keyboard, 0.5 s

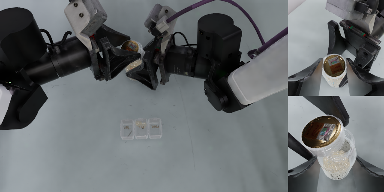R -33 422 315, -92 18 34, 35 0 94, 50. L -38 348 302, 87 8 48, 47 10 -88, 39. Camera 459, -2 88 48, 100 3 0

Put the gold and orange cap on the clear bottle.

R> x42 L> d6 w9 k1 j1 x39
